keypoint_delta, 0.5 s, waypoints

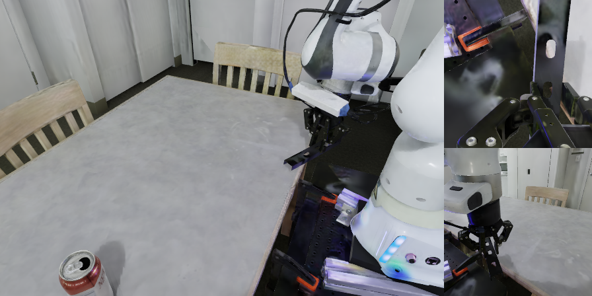R 265 475 666, -11 99 -6, -59 -2 81, 31. Camera 558, 0 59 81, 100 0 0

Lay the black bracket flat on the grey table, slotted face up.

R285501497491498517520500460
